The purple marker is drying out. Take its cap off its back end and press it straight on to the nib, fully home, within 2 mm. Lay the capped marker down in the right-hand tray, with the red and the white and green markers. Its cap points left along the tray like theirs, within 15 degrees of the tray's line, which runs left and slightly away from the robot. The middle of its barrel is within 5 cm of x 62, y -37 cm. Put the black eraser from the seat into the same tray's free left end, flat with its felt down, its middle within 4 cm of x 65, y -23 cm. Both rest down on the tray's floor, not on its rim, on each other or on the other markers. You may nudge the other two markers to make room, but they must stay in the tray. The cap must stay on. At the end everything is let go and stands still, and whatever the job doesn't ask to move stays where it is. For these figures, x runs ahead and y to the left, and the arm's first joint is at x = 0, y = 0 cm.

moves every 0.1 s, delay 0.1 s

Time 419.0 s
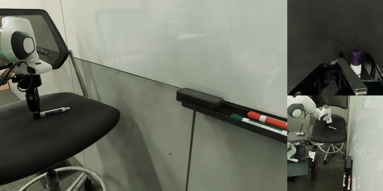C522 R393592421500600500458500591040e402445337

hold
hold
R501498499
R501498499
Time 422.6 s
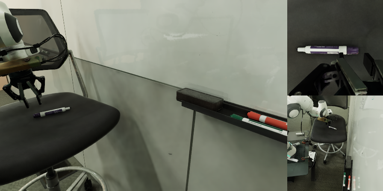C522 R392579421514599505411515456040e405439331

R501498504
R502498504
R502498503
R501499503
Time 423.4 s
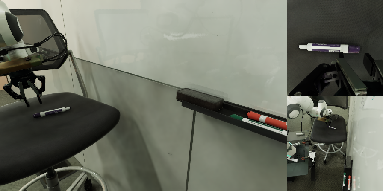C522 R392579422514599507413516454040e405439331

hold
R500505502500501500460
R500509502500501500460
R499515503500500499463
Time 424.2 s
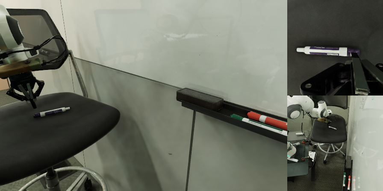C522 R392583421515599506412516455000e406440332

R498520505
R497515505
R497511506
R498508507
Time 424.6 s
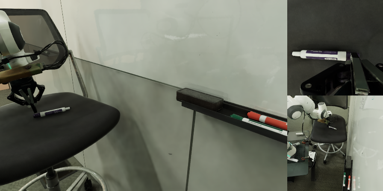C522 R392586420515599506412516455000e406442334

R498507507
R498507507
R498507505
R498506504
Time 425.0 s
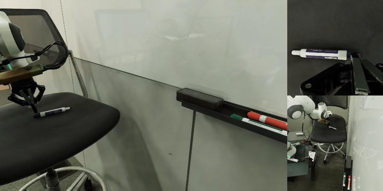C522 R392587421515599507412517455000e405443335

R499503502
hold
hold
hold
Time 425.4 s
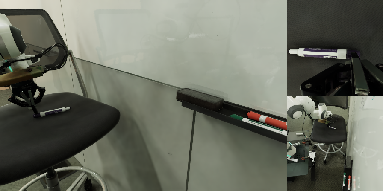C522 R392588422515599507412517455000e405444336

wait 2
R500501499
R500504499
R500507500
R500509500
R500514499
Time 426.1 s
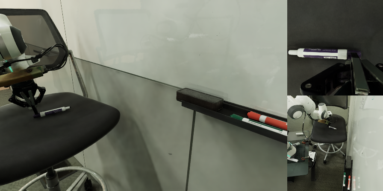C522 R392589422515599508412517455000e405444336

R500519498
R501520497
R501523496
R500522495
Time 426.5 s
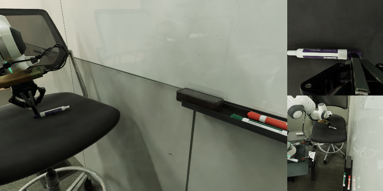C522 R392589423516598509413518455000e404444336

R500522495
R500522495
R500522495
R500522495
R500522495
R500522495
R500522495
R500522495498500502540
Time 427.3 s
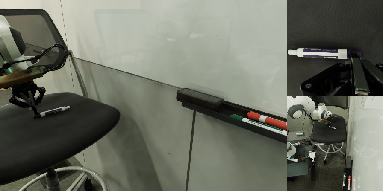C522 R392589423516598509413519455001e404444336

R500522495498500502540
R499522494498500502537
R496523492498500502528
R492524490497499503520
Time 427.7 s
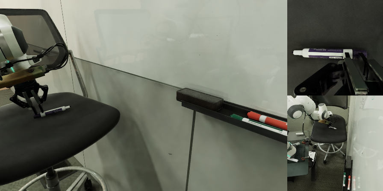C522 R395588424518598510412520456034e404444336

R489524488497499503510
R487520488497499503500
R487514489497499503500
R487502491497499503500
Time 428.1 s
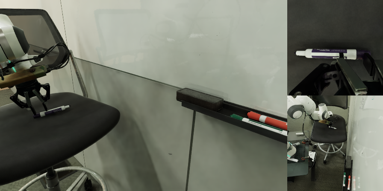C522 R394588425517598510412520456040e404444336

R488489492497500503500
R488489492497513505500
R492489492498527506500
R498490492498542506500
R501491492499552507500
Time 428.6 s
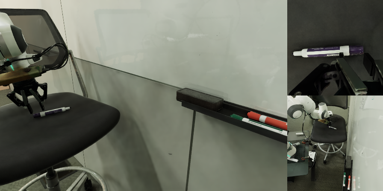C522 R392587424514599508404515475040e404444336

R501492492499558507500
R501493492499560507500
R501495492498559507500
R500495492498557506500
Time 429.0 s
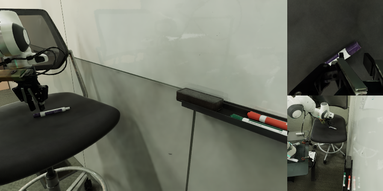C522 R393586424507600503409506540040e403444336

R499496492498551506500
R499496492498545505500
R498499492498536505500
R498502492498530504500
